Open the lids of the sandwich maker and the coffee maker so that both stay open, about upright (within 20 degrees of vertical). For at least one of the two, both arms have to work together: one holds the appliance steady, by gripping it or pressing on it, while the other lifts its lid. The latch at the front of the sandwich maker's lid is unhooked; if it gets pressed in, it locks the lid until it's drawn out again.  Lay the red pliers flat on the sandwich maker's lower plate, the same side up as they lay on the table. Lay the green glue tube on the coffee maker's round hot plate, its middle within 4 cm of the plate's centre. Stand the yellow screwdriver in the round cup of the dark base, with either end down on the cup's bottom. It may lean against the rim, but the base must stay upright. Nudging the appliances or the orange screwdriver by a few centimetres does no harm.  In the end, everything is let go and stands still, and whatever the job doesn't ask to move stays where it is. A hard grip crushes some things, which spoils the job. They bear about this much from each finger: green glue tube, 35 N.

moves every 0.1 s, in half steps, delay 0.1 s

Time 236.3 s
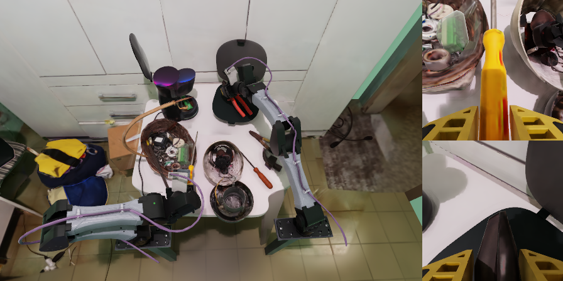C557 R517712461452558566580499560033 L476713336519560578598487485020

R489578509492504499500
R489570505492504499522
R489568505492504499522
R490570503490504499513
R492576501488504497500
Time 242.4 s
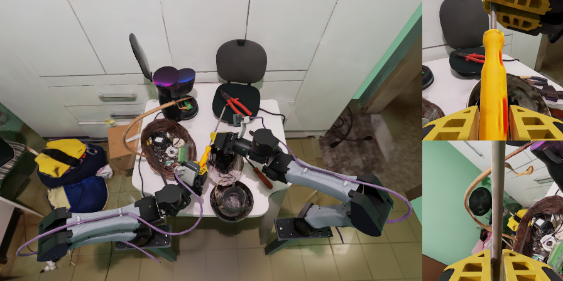C557 R499668363413505550536575555006 L490688344550510586587498450020

hold
hold
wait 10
L496508504498496504532
L487516507495490508532
L473526489497488510526
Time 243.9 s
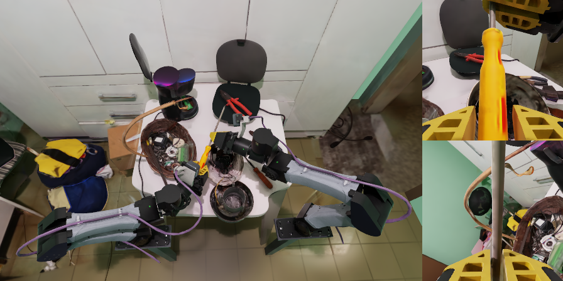C557 R499668364413505550537575556006 L490688344550510586586498450038

R500504496 L456530476497486512500
R500504496 L448528459499492512500
R500506496 L440536456498494518500
R510512485512496479495 L427498489501488514500
R518518476522492460495 L415458524501480508500
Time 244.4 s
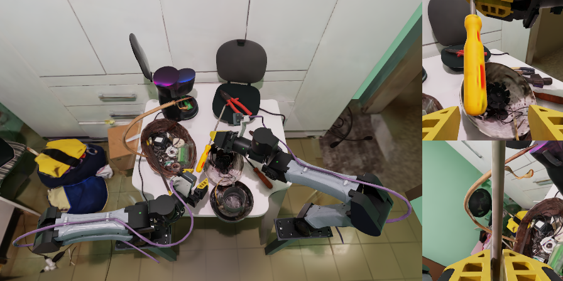C557 R499667364414505550537575555006 L488689334556512582582500443051

R526508456533488451495 L401414565502466502500
R528488438541484452495 L402380581502462498500
R526484422544480456495 L407382587502462502500
R520494414544478456495 L414396584501464506500
R520512416543478454495 L428418575499468510500
